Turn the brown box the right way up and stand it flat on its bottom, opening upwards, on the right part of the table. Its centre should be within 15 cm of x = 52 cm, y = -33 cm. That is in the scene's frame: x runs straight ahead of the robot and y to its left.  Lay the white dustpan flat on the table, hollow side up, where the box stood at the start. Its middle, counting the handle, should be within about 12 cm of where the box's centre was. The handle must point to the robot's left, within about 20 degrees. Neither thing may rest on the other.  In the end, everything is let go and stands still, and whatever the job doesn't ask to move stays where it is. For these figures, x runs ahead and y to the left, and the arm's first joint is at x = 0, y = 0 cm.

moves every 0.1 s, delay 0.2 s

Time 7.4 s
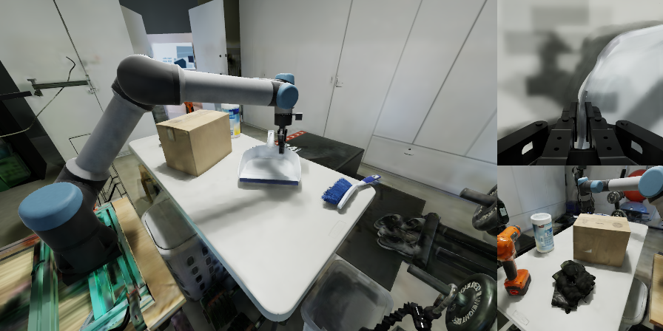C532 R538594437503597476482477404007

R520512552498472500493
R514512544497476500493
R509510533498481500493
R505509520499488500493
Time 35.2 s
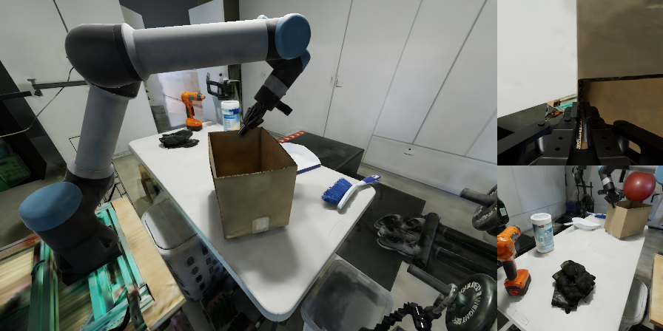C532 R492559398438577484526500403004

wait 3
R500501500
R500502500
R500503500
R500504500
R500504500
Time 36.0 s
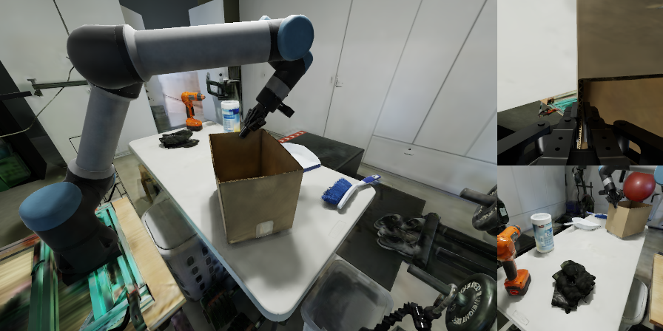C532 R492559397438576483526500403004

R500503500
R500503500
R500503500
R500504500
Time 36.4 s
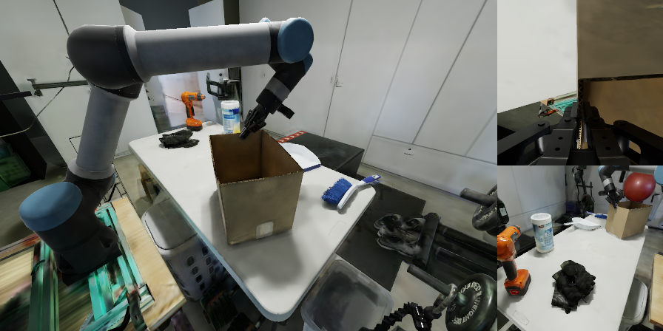C532 R492560397438576483526500403004

R499504500
R499504500
R499503500
hold
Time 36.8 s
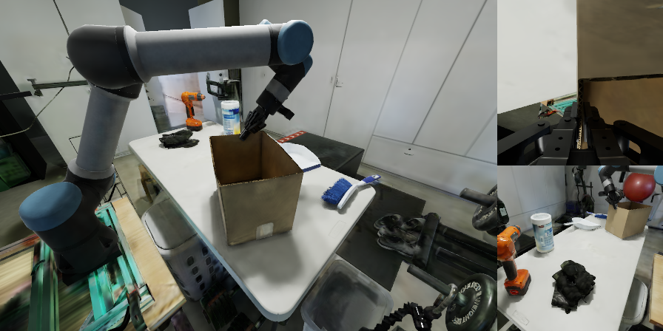C532 R492562397438576483526500403004

hold
hold
hold
R500499500500500500540
R500499500500500500540
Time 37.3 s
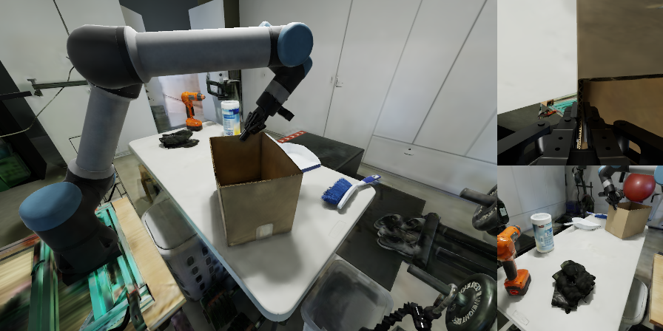C532 R492562397438576483526500403004

R501498500500500500540
R501498500500500500540
R503494501500500500540
R504492501500500500540
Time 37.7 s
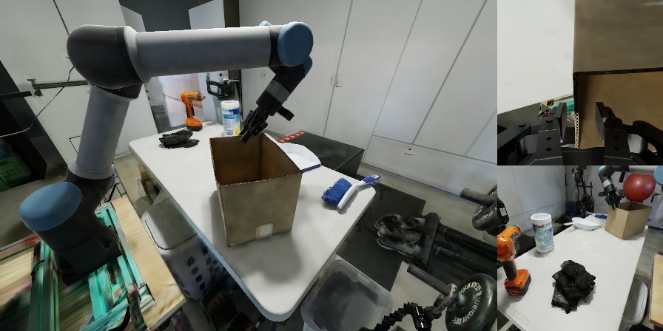C532 R492561397438576483526500403047

R506488502500500500532
R506488502500500500520
R507487502500500500507
R507488502
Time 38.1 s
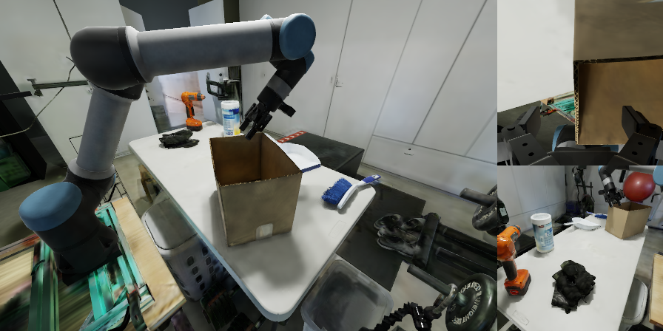C532 R494557398438577483526500403085

R507487502
R507487502
R507487502
R507488503
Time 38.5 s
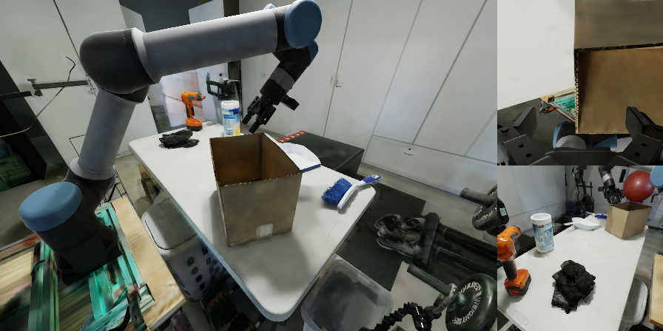C532 R496551398438577483526500403084

R505493502
R502498502
R500502501
R500502501
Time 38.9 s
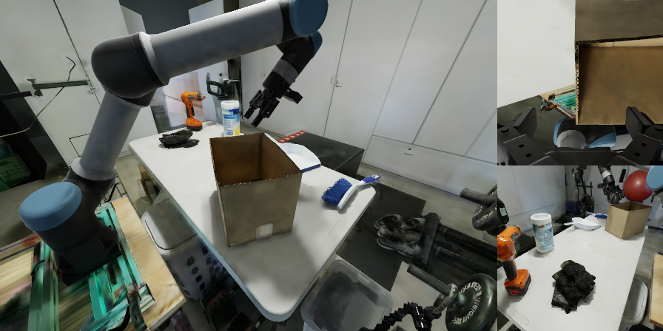C532 R497548398438577483526500403084

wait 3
R505503506500498498500
R515509520499493491500
R530516541498487482500
R540519563498482474500
R545517581498480470500
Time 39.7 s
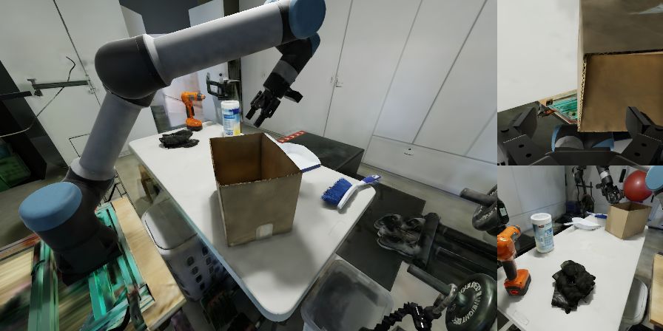C532 R504552408452584476536494407084

R542510591500480468500
R534503591501482470500
R523498579502486475500
R513497554501491484500
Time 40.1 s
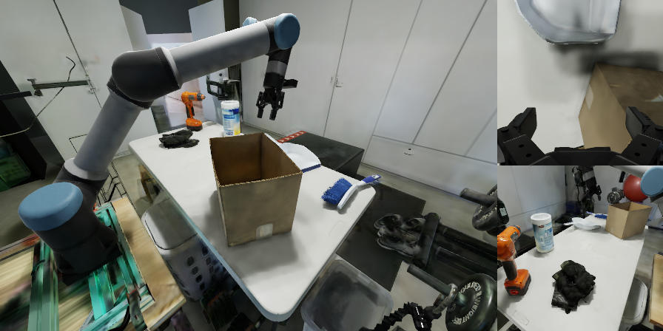C532 R518556439493595470551477417084

R506498525501496492500
R502500506
hold
hold
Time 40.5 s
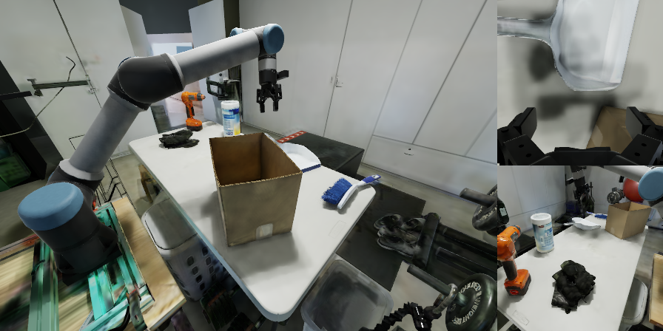C532 R520555449505595471553473420084

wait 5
R502509501
R508537505499501500500
R512573507498501500500
R511601507497502500500
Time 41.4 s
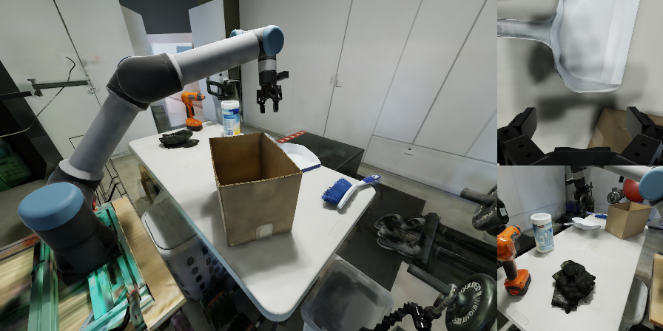C532 R522563450505595470553472420084

R504611503497502500500
R497601500
R494571498
R496535499
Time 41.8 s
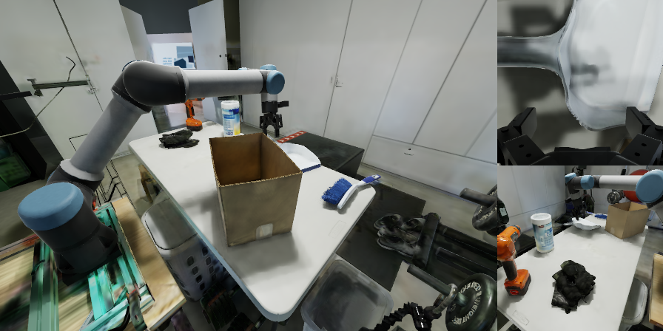C532 R523595451505595468551470419084

R498512500
R499505501
R499505501
R499504501
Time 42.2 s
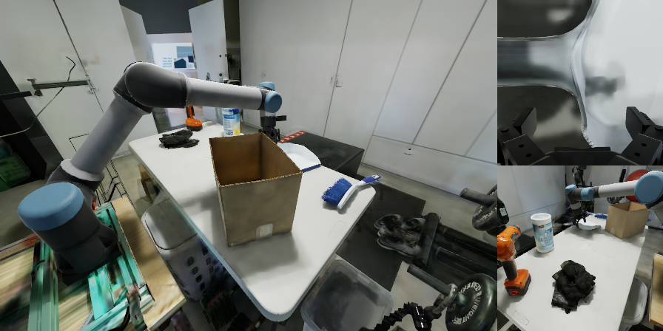C532 R523603451505594468551470420084

R499504501
R499503500
R500502500
hold
hold
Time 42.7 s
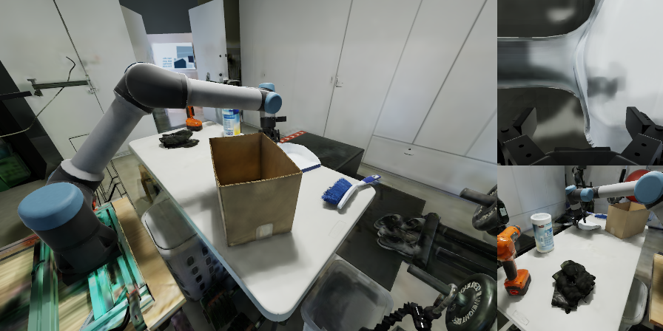C532 R522604451504594467551470420084

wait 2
R500500500500500500460
R500500500500500500460
R500500500500500500460
R500500500500500500460
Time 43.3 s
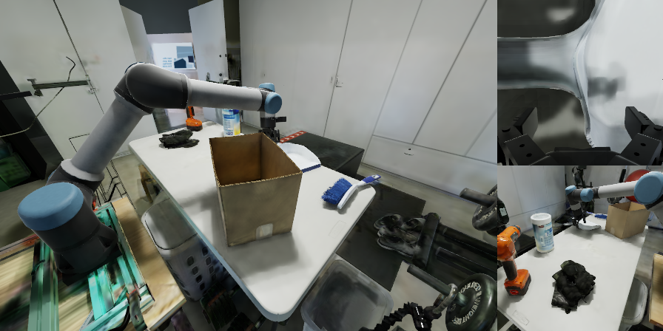C532 R522604451504594467551470420060

R500500500500500500460
R500500500500500500460
R500500500500500500473
R500500500500500500488
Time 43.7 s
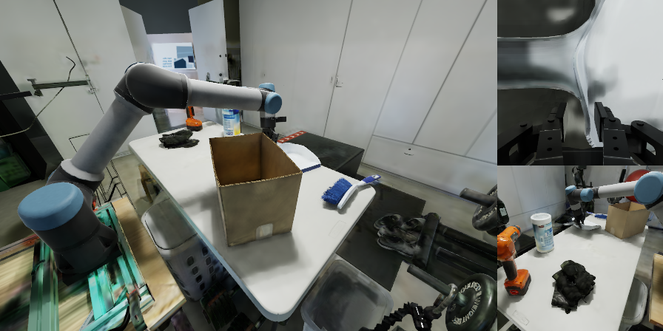C532 R522604451504594467551470420012

R500500500500500500493
R500500500500500500493
R500500500500500500493
R500499500
R500498500
R500496500
R500494500
R500492500
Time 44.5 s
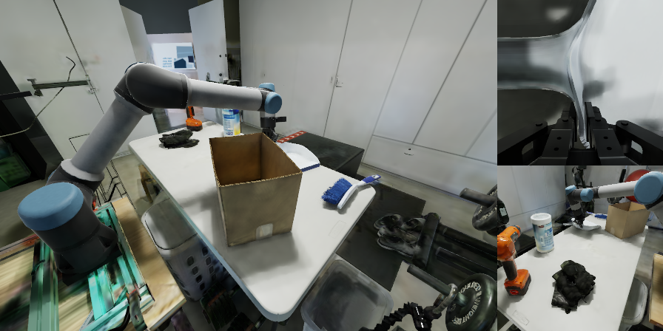C532 R522603451504594467551470420007

R499489500500497500493
R499485501500494500493
R498483501500491499493
R498483501500489499493
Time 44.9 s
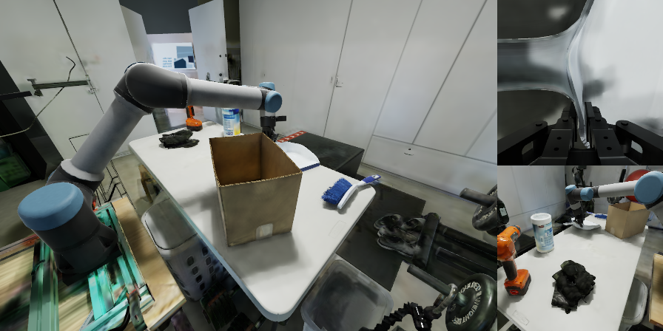C532 R522602451504594467554470421007

R497483500500488499493
R497482500501487500493
R498487500501492499493
R499491500501497499493
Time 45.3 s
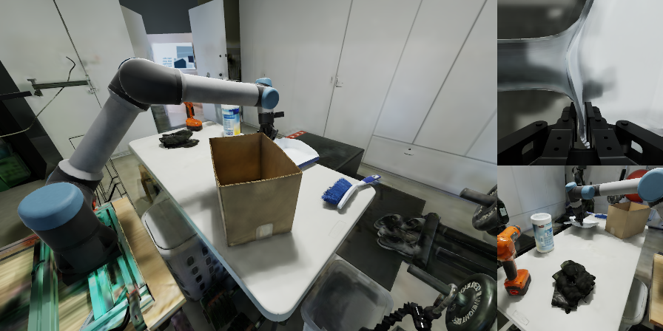C532 R521597451510594468566470431007

R500495500
R500495500
R500495500
R500495500
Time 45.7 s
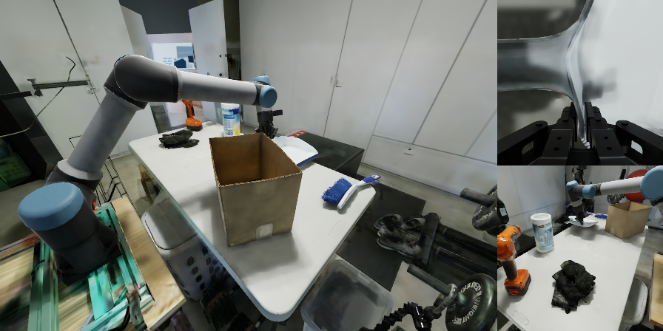C532 R521596451510594468566470431007

R500496500
R500498500
hold
hold
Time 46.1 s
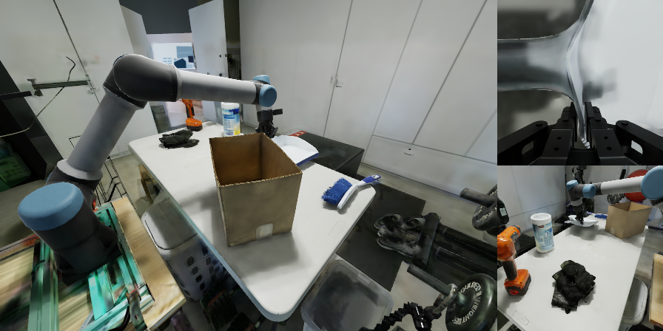C532 R521595451511594469566470431007

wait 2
R494499502
R477497506500499500493
R451495512500498500493
R425494515500497500493
R404494513500497500493
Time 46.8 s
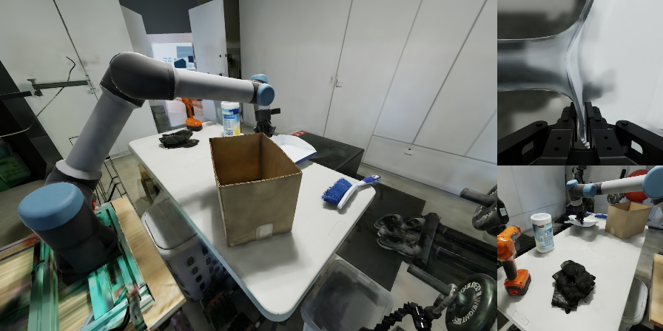C532 R510594453511594469567470432007

R389496506500496500493
R380500497500496500493
R378504487500496500493
R383508478500497500493
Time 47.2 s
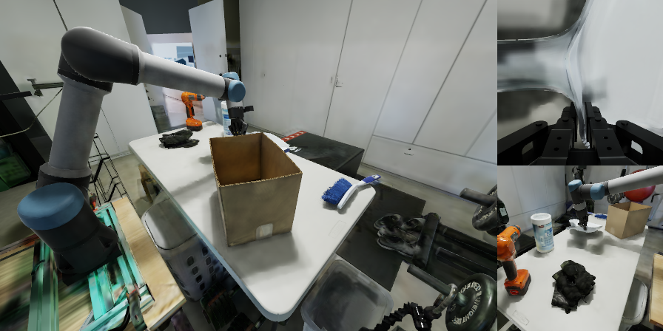C532 R476593455513594469570469435007

R394511471500497500493
R410512469500497500493
R432511473
R457508482
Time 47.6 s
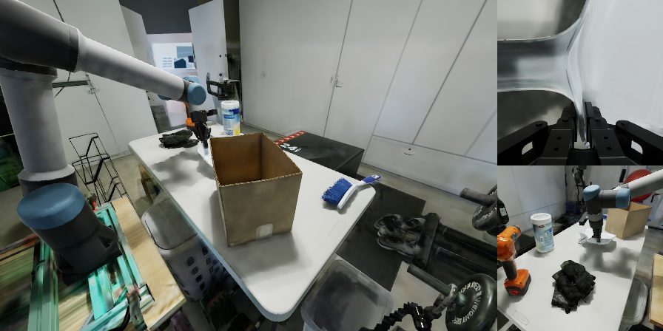C532 R433596445514594470573469438007

R481505492
R495502498
hold
hold
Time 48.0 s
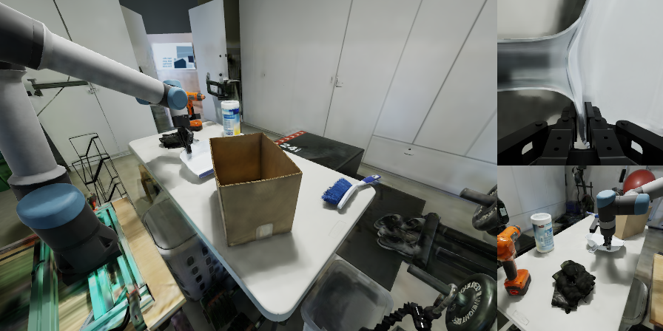C532 R426597442514594470573469439007

hold
R500504500
R500505500
R500507500
R500506499
R500507499
R499507499
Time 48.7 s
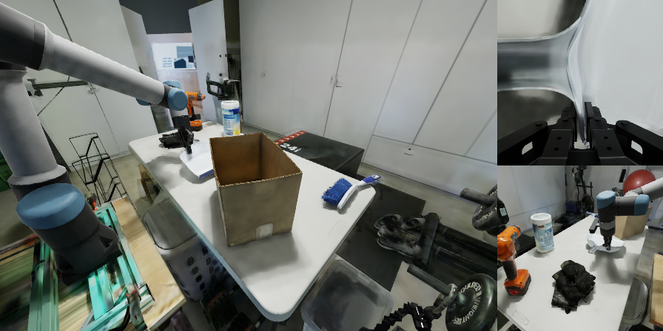C532 R426599442515594470573469439007

R500506500
R500506499
R500505499
R500506499
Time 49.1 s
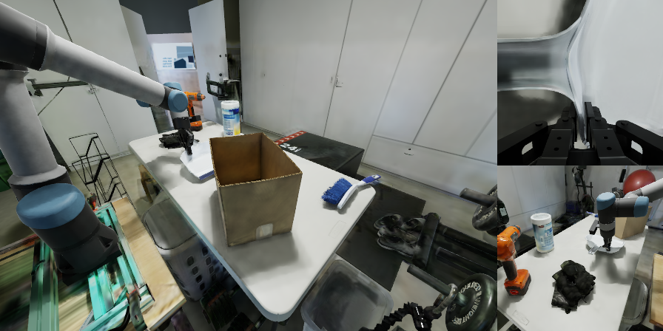C532 R426600442515594470573469439007

R500505500
R500506500
R500506499
R500506499
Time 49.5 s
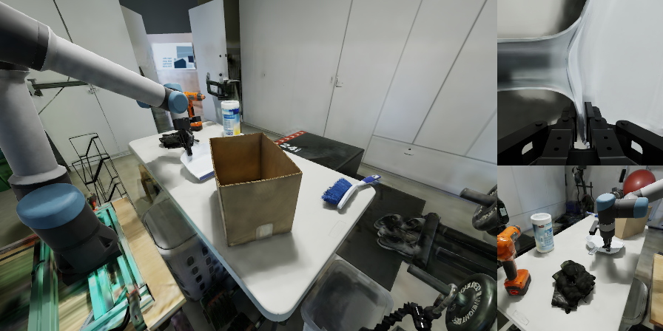C532 R426601442515594470573469439007

R499505499
R500505500
R500506500
R500506500
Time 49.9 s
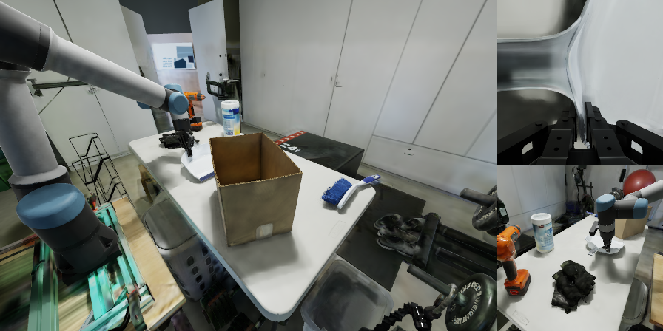C532 R426602442515594470573469439007

R499505499
R499503499
R499503499
R500502500
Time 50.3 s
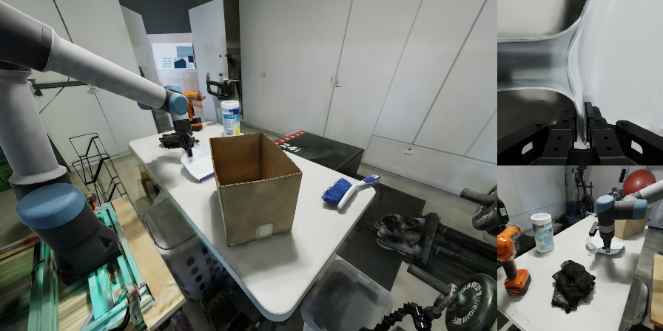C532 R426603442515594470573469439007

R500502500
hold
hold
R500501500500499501540
R500500500500499500540
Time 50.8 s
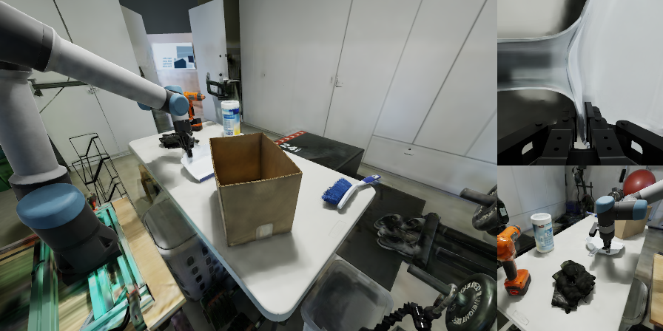C532 R426603442514594470573469439007

R500499500500499500540
R500498499500500500540
R500494499500500500540
R500491500500500500540
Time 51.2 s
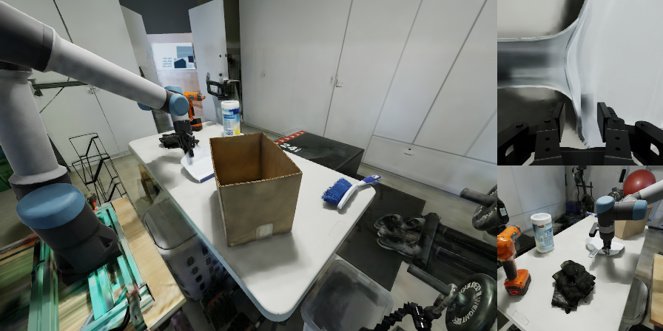C532 R426603441514594470573470439050

R501486501500500500529
R501485501500500500517
R500483501
R500484500
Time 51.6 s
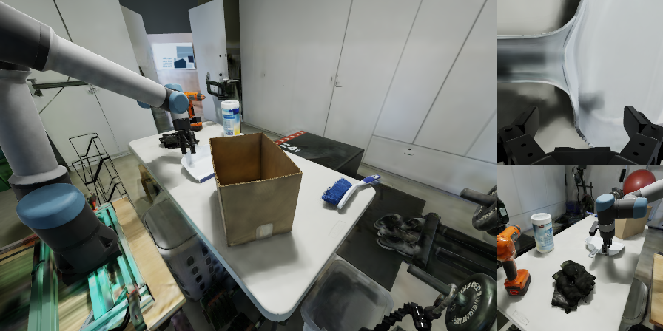C532 R426599441514594469573469439084

R500483500
R501483501
R501488501
R501493501
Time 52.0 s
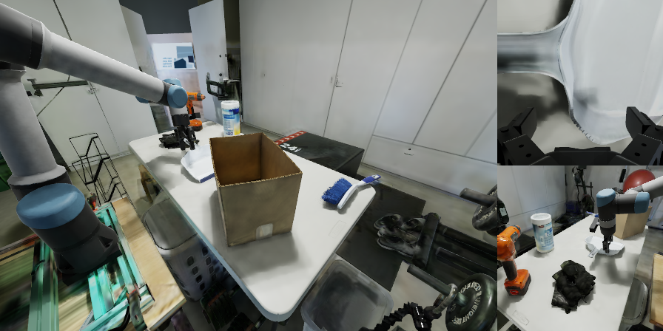C532 R426595441514594469573469439084

R500497500
R500497500
R501497500
hold
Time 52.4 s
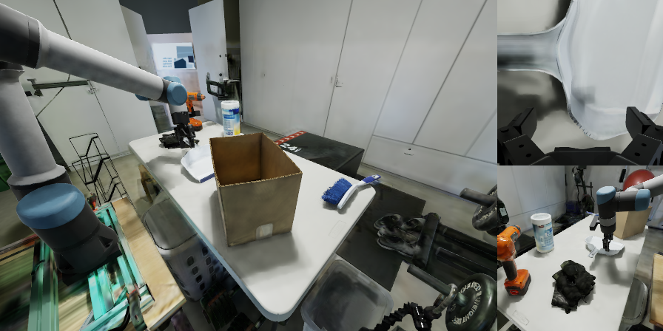C532 R426594441514594469573469439084

hold
hold
hold
hold
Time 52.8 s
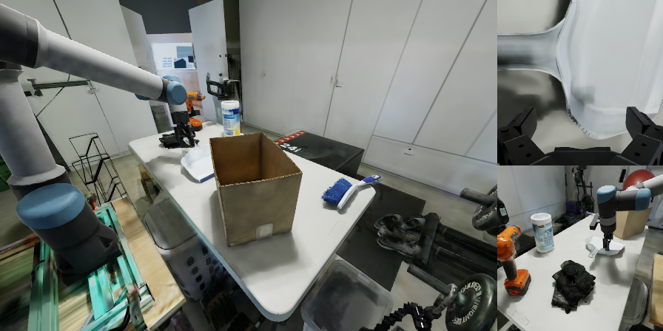C532 R426593441514594470573469439084

hold
hold
hold
hold
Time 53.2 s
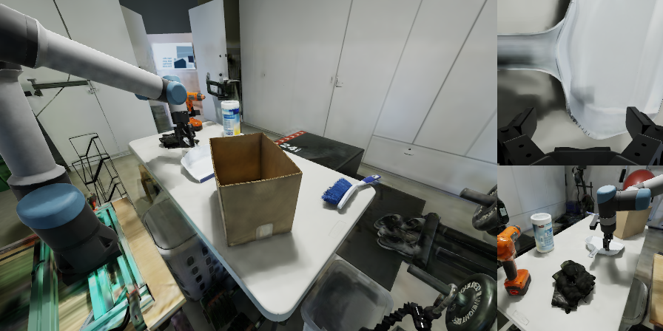C532 R426593442514594470573469439084

hold
hold
hold
hold
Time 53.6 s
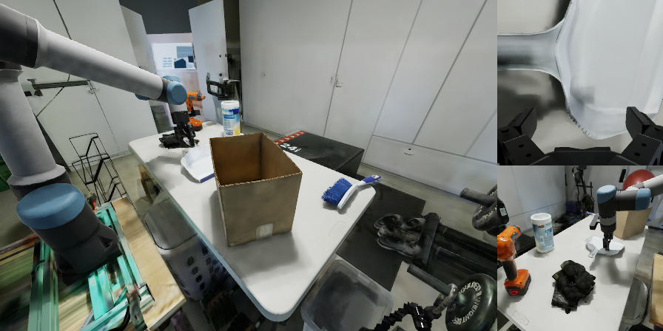C532 R426593441514594470573469439084

hold
hold
hold
hold
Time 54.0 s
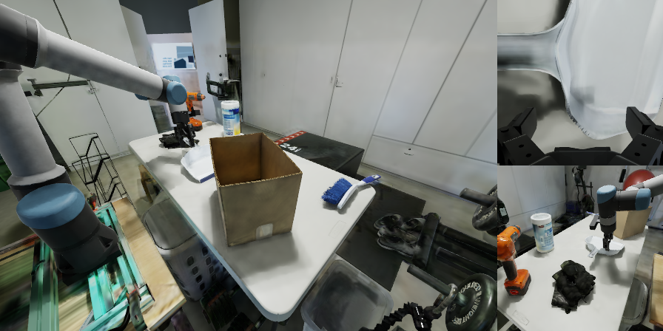C532 R426593441514594470573469439084

done
